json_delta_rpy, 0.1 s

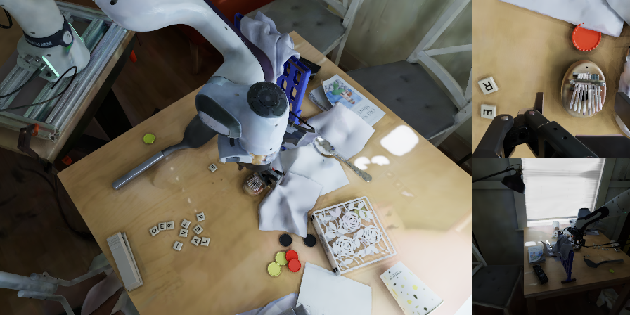R 674 -213 44, -3 2 -100, 92 -38 -3, 76. Camera 727 -548 820, -13 43 -89, 96 29 0

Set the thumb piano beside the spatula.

{"arm": {"position": {"x": -0.5, "y": -0.1, "z": -3.5}}}
